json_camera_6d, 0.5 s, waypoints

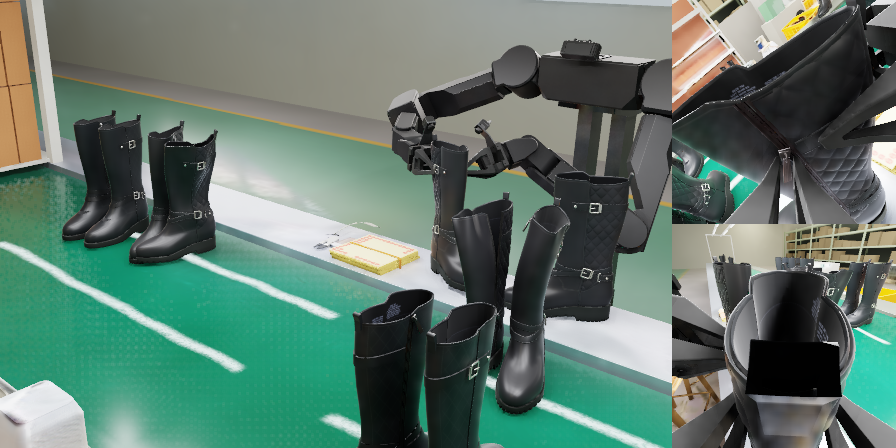R 263 -136 1861, 36 42 -83, -93 13 -34, 49. L 314 -129 1836, -91 33 -23, -17 20 96, 10. Base. Camera 769, 0 -94 -34
{"right": {"position": [0.263, -0.136, 1.861], "rotation": [0.033, -0.900, -0.435, -0.932, 0.129, -0.339], "gripper": 0.049}, "left": {"position": [0.314, -0.129, 1.836], "rotation": [-0.367, -0.922, 0.123, -0.173, 0.197, 0.965], "gripper": 0.010}, "base": [0.000, 0.000, 0.000]}

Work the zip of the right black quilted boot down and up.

{"right": {"position": [0.261, -0.136, 1.863], "rotation": [0.042, -0.886, -0.461, -0.933, 0.130, -0.335], "gripper": 0.005}, "left": {"position": [0.314, -0.167, 1.824], "rotation": [-0.295, -0.948, 0.117, -0.212, 0.185, 0.960], "gripper": 0.000}, "base": [0.000, 0.000, 0.001]}
